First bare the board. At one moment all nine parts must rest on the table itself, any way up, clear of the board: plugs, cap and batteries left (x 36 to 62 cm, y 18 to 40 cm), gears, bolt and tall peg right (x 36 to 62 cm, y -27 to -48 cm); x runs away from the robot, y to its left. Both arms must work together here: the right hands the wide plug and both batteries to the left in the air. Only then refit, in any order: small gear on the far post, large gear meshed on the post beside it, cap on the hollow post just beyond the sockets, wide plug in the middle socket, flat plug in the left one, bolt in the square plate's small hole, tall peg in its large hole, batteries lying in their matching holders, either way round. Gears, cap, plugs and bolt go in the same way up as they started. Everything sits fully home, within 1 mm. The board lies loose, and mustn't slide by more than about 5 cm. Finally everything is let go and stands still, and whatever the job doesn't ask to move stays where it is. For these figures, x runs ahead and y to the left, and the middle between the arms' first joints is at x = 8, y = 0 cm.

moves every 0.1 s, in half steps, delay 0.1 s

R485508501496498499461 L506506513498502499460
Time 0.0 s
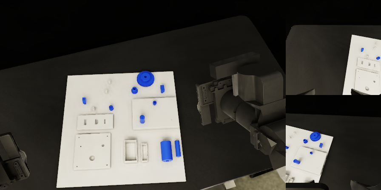C564 R543642315478568570595499531075 L423639278476566572595501531073

R470518502492496497462 L511514523496502499460
R428542504482490491477 L525534555492506499470
R395572508471488487500 L538558585486508497492
R372600508458486481505 L548582610479508495509
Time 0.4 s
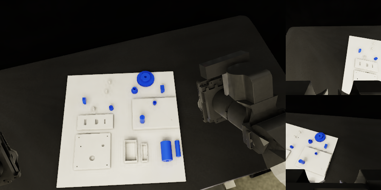C564 R532644316473570566592499539038 L427641284481567572597501525032

R370616503452488479500 L546590620476506496500
R375614498451490476500 L547586625478506496500
R380610491452490474500 L547584625482506498500
R409612487459494477500 L550584624482506498500
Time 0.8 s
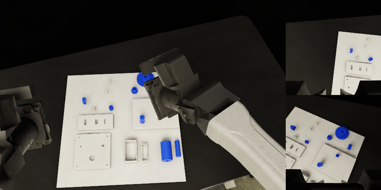C564 R506659319472584547586501550036 L436654305488576564599501517029

R438616482465496479500 L552588622480508497500
R483604475473502482500 L554592617478508496500
R504586478480504484500 L553598603472508496500
R510556482485504488500 L546602569469506498500
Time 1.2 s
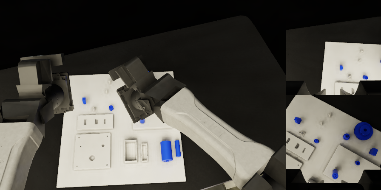C564 R497671319475590537585502553036 L444664329494578562599500510029

R514546484489504490500 L538606541469506498500
R514546484489504490500 L524600498469502498500
R514546484489502490500 L514590479473500499500
R514546486489502490500 L508570471477500498500
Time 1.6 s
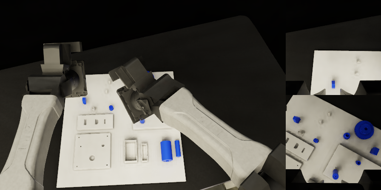C564 R497671319475590537585502553036 L448673338495581558600500508029

R514546486489502490500 L507556475480500497500
R514544486489502490500 L507556475482500498500
R513536488490502492500 L507556475481500500500
R509518493495502496500 L507556475481498500500
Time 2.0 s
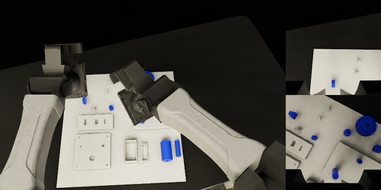C564 R498677317479592533585501552036 L448673338495581558600500508029

R505502498 L507556475481498500500
R502496501 L507554475482500498500
R502494501 L506546477484500498500
R502494501 L505530480487500500500
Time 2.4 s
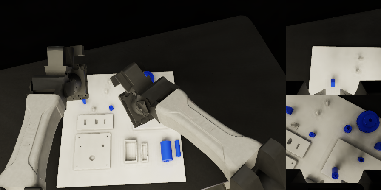C564 R498678317479592532586501552036 L448678336495585553600500508029

R502496501 L503512491
R500496500
R500496500 L501494503
R500496500 L499494504
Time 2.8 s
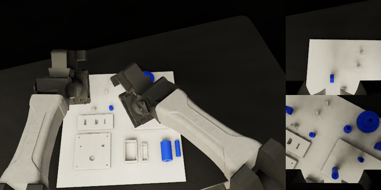C564 R498678317479592532586501552036 L449680334496587550600500508029

R500496500 L499494504
R500496500 L499494504
R502496501 L499494504
R502496501 L499494504
R500496500 L499494504
R500496500 L499494504
R500496500 L499494504
R501504504 L495506509502498501500
R500514511 L492518516502496501500
R499526515503502499500 L490532522502494501500
R496540518 L487544529504492499500
R495542520 L489540532506494500500
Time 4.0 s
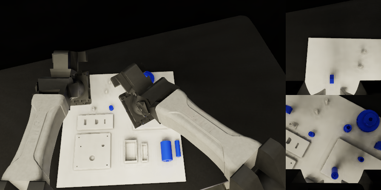C564 R499678317480592532586501552036 L449684334496588548600500509029

R493544519 L489528532510496501500
R493538519 L490512528512496502500
R494532517 L490504522510496501500
R495526515 L490506516508496503500
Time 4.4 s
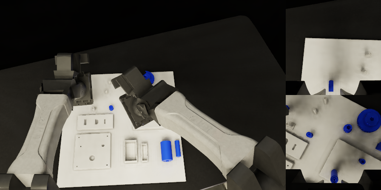C564 R498681317480592533586500551036 L450688337496587549600500510029

R495524513 L490508511
R498524512 L488508509
R498524512 L488508509
R499522510 L491506507
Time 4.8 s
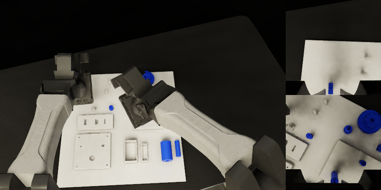C564 R498683318480592534586500551036 L449688337495586550600500510029

R502514507 L494502506
R502504505 L495502502
R501498504 L496504499
hold
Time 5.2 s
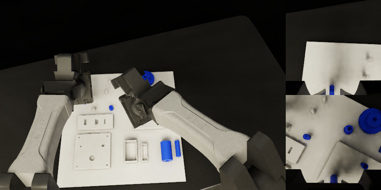C564 R498685319480592533586500551036 L449689338494585552599500511029

hold
hold
hold
R500498500500500500482 L500498500500500500483
R500500500500500500482 L500500500500500500483
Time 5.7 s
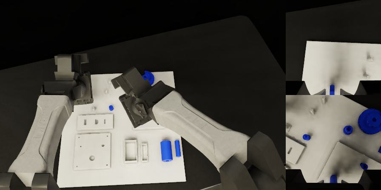C564 R498685319480592533586500551030 L449689338494586551599501511024

R500500500500500500482 L500500500500500500482
R497500497499500502490 L500500500500500500492
R497500497499500502492 L500500500500500500493
R497500497500500500493 L500500500500500500494
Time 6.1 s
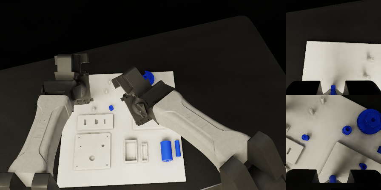C564 R498685319481592534586500550014 L449689338494585552599501511007

R497500497500500500493 L500500500500500500494
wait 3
R498492499 L500488500
R502484501 L500474500
R502474501 L498442499
R500462500 L499408497
R500436500 L477400486500496500494
R501412498 L456416463498492499494
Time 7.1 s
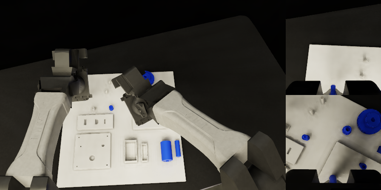C564 R498683319481592534586500550013 L449678341494583555599500511007

R515398499502504501490 L412456424490484499494
R532394501502508501490 L378464400492476499494
R580418503500518500490 L371458403498474499494
R622430509500528500490 L379450429511478500494
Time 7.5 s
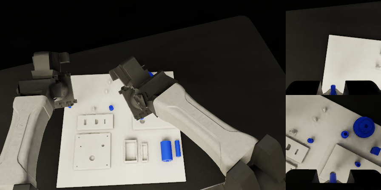C564 R499674321481592534587500549013 L432681325488589543597502524007

R659442518502538501490 L419476471518486502494
R675460515500540500490 L456510493518496502494
R672474512498540499490 L487532508516502502494
R666478512498538499490 L504536518515508501494
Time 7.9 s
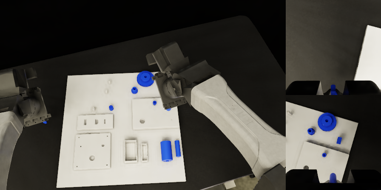C564 R526670326490592537596500527013 L419687317483589542594502534007

R659476514502536501490 L505514527516508502494
R658474516504534501490 L503498533518508502494
R653470516506532502490 L506494525514508503494
R650470519506530502490 L507494515508508501494
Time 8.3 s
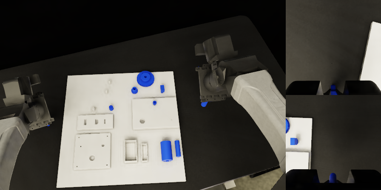C564 R550671330499593537600499505013 L419690319482587546594501534007

R628482516506524502490 L509494510504508499494
R605492514505518504490 L511494506504508499494
R560528515507508505490 L509494505503508499494
R528562516507500505490 L511494504503508499494
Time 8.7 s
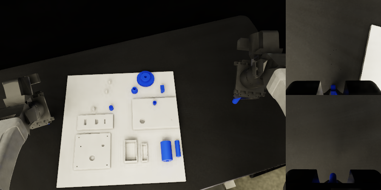C564 R575671333508592538599498484013 L419690320482586548594501534007

R505580510502496505490 L510494501503508499494
R496576511502494505490 L508494501
R493550519507494505490 L508494501
R495528521509494503490 L508494501
